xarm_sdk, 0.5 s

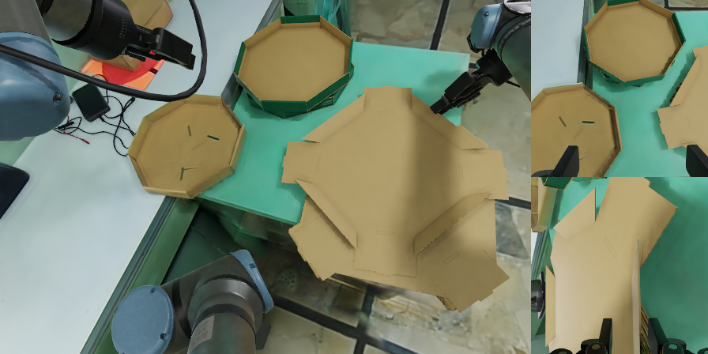R 662 -72 63, -56 61 -56, 48 -32 -82, 33. L 372 362 415, 48 -1 -88, 1 -100 1, 87. Camera 91 13 751, 35 32 -88, 37 -91 -18
right.set_servo_cartesian([662.0, -72.1, 62.9, -124.4, -6.5, 46.7])
right.set_gripper_position(322)
left.set_servo_cartesian([372.3, 361.7, 414.7, 179.2, -28.9, 0.9])
left.set_gripper_position(849)

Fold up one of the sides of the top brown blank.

right.set_servo_cartesian([659.0, -67.8, 61.9, -124.5, -6.6, 46.7])
right.set_gripper_position(327)
